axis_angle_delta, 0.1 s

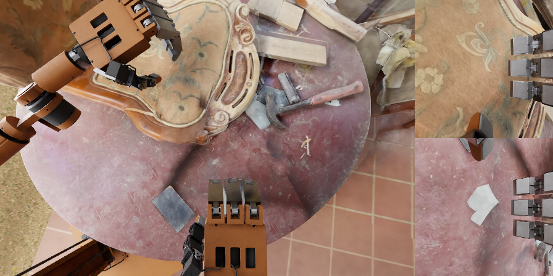R 401 -25 56, -10 7 -99, -98 -16 8, 64, tips -134 -46 137, -165 -120 132, -141 -148 130, -118 -174 117. L 470 393 114, 8 0 -100, 67 74 6, 61, tips -132 58 131, -154 125 129, -129 152 129, -104 177 117. Camera 433 63 565, 11 18 -98, 87 -50 1

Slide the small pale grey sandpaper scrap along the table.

right position: 0.5 0.6 -0.5; rotation: -0.25 0.92 -0.30 1.4; gripper: 6.3; thumb: 0.0 0.0 0.0; middle: -0.1 -0.1 0.0; ring: 0.0 0.0 0.0
left position: 0.0 0.3 -0.1; rotation: -0.57 0.30 0.77 0.3; gripper: 6.0; thumb: 0.0 0.0 0.0; index: 0.0 0.0 0.0; middle: 0.1 -0.1 0.0; ring: 0.0 0.0 0.0
